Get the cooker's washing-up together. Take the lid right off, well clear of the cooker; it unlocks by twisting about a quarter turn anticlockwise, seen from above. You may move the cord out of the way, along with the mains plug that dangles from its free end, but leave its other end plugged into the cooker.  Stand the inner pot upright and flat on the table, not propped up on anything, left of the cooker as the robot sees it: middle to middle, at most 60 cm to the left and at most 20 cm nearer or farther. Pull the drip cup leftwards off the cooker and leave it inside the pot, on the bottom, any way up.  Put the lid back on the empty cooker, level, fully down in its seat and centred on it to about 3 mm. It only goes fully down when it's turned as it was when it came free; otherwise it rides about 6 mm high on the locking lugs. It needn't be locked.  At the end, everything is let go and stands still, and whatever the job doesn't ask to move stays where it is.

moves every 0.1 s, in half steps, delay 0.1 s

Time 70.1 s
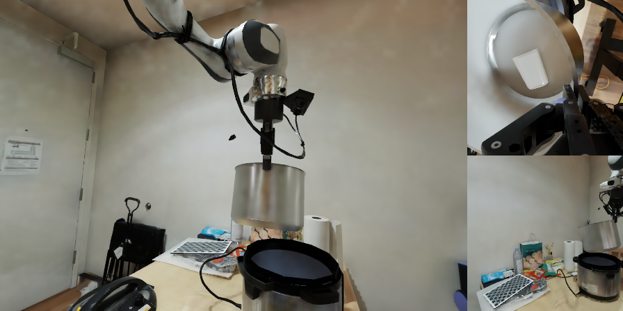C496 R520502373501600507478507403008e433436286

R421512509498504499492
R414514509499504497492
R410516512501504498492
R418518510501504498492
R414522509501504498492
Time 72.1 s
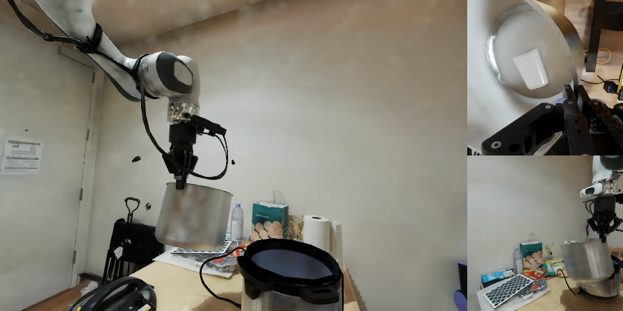C496 R462519381502600502465502406008e417438270

R440566524509506501492
R448560522511504502492
R446564525509504501492
R444570529509506501492
R453560529509504501492
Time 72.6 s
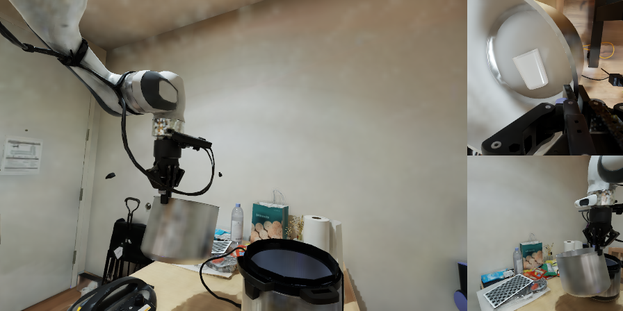C496 R452529383503600502462503407008e416439270

R452566536509504501492
R450572542508504503492
R459562538508504503492
R458566547508504503492
R459570554508504503492
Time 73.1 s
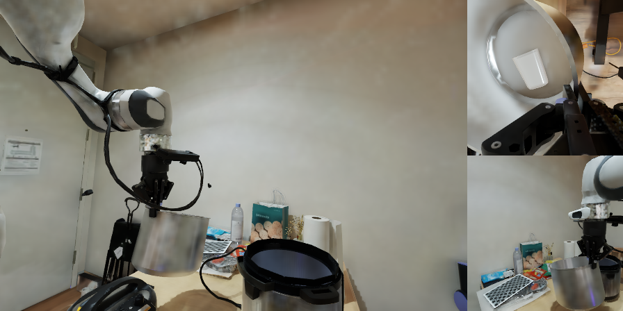C496 R444540387504600504460505408008e416438274

R467556548508502503492
R472560556508502503492
R476562565508502503492
R483562579508500503492
R492564587506500502492
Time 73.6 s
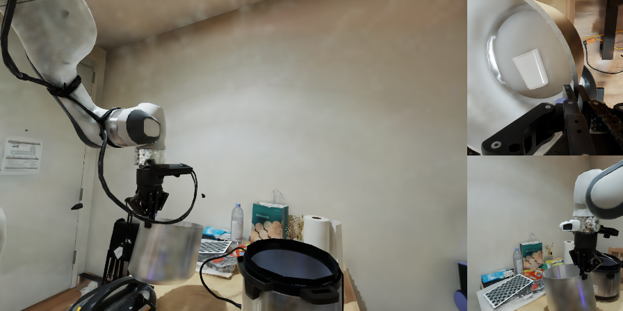C496 R438549394504600506458507409008e419437283

R506562596
R516560598506500499492
R524558600
R527556600
R529554596
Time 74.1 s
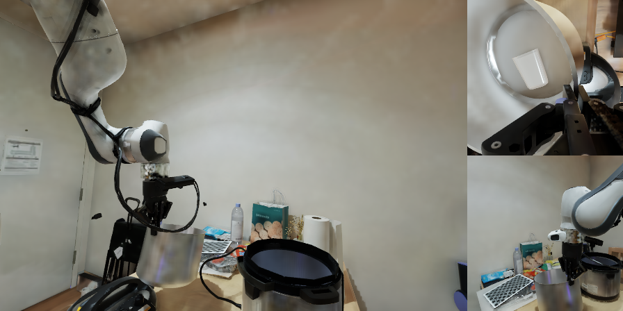C496 R439559407505600507458509410008e427437298

R529552596
R530550595
R531548590506498502492
R523538572506498502492
R522536563
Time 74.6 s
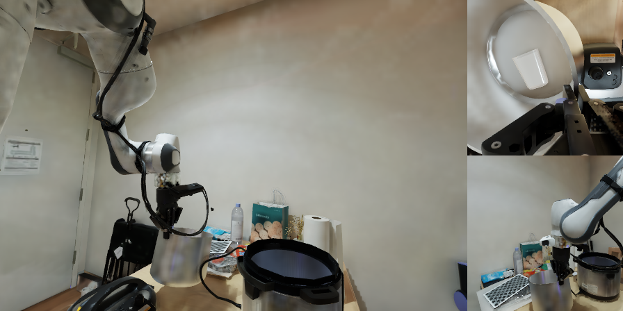C496 R445566421505600508458509410008e436441313

R518530554
R517528548
R514526545
R512522538
R509522534
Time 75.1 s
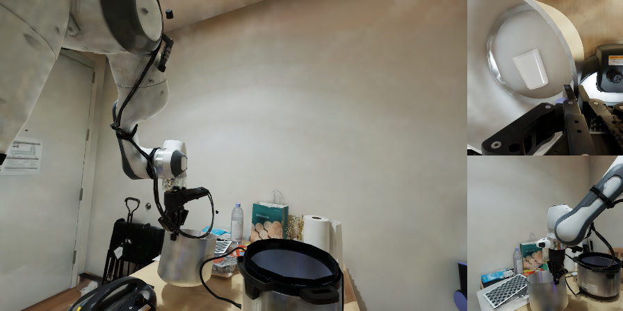C496 R449569428504600508457509410008e441444320

R507520530
R507520530
R505520529
R506520528
R502518523
